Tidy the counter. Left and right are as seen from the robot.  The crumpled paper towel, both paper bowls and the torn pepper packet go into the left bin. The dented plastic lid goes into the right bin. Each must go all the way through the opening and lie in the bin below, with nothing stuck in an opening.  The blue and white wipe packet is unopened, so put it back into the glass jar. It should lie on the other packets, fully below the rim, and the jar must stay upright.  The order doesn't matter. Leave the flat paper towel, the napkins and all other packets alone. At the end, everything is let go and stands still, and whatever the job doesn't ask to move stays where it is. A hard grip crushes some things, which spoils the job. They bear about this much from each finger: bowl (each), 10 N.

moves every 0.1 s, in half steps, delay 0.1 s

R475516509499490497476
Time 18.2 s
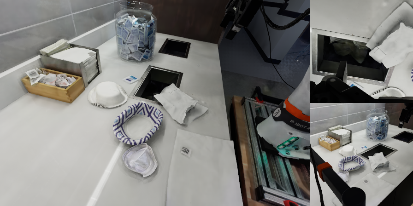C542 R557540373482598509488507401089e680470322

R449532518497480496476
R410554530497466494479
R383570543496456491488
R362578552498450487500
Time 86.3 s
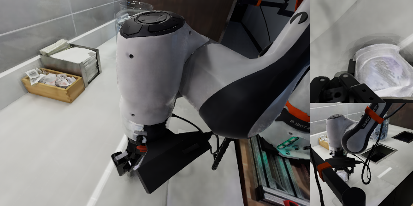C542 R501603298500600501418501443069e586464335

R503342527496502503490
R513348571495504504490
R527374613497506505490
R542418647497508505490
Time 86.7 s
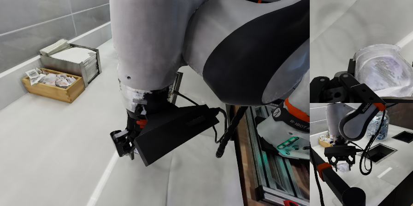C542 R501589304502600501416502446069e595459335

R552452663497510505490
R555470665497510505490
R553472661496510507490
R548472657495510509490
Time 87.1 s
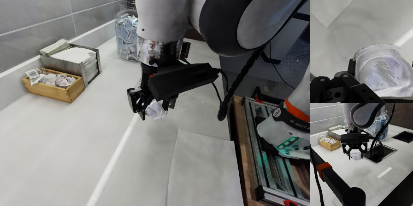C542 R508584330504600502412504452069e606455337

R543470654496510511490
R539470654496510511490
R536470655498510512490
R534472654498510512490
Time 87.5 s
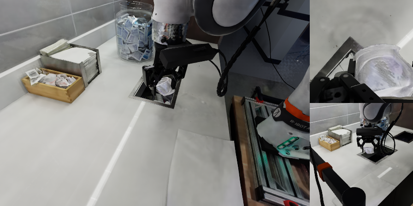C542 R516583355505600501409505459069e612453340

R531474654498510512490
R530474656498510512490
R529474658499508513490
R526474660500508512490
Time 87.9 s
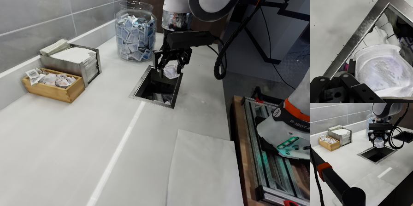C542 R524582380505600500406505467069e614453344

R520474662500508512490
R514474665501508510490
R512480669501508510490
R512482673501508507490
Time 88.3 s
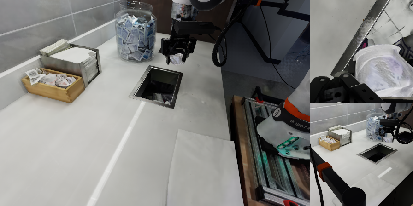C542 R531581404503600500403503474069e614453348

R514484674501508507490
R511484675499508506490
R509484674499510506490
R504486676499510506490
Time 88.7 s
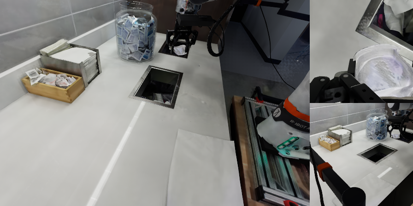C542 R538580430502600501402502481069e610456356

R500488678499510506490
R494492681499508506490
R490494684499508506490
R486496687499508506490
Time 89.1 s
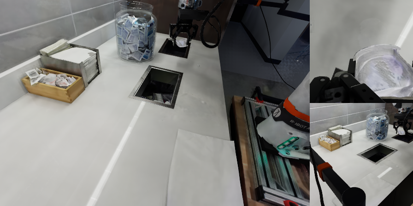C542 R544580455503600501401503489069e604461367

R485496688498508508490
R484510687498508508490
R483522685498508508490
R479556650500504509490
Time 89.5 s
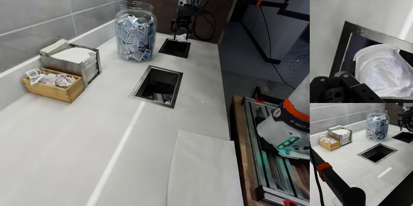C542 R547582479503600500400503497069e597472380

R476586619500502509490
R470602575500498509490
R467606548500496509490
R463592534503496511490
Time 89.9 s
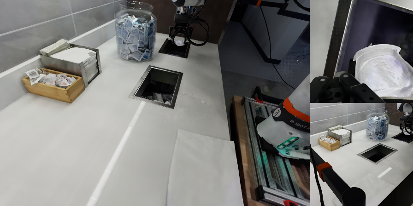C542 R549597493505600498400505501069e592486393

R463580530505496512490
R466542529506496515520
R468510528506496515520
R468486528506496515520
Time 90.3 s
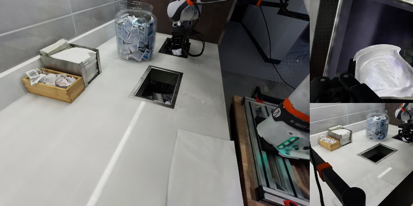C542 R548612494506600498400506500069e588494397

R469474527506496515519
R470474525506496515510
R472476521504496514500
R480480516502496513500
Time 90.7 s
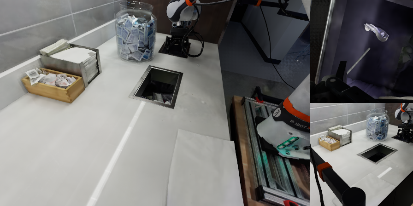C542 R546612496504600499400504500089e588495397

R488486509502498508500
R494492503
R497496496
R497498494
